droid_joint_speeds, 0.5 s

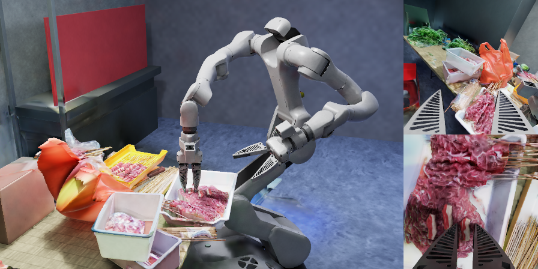R joints 6 25 -99 -34 47 -71 37, 465 166 56, 2 6 -100, 95 -30 0, 34. L joints 128 1 -55 -150 -57 39 -16, 354 434 248, 93 -1 -37, 11 -95 30, 116. Camera 970 1686 874, -32 -88 -34, -94 34 0

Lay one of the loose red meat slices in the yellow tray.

[-0.06, 0.00, 0.10, 0.00, -0.23, -0.01, 0.11, 0.79, 0.00, 0.00, 0.00, 0.00, 0.00, 0.00, 0.00, 0.03]
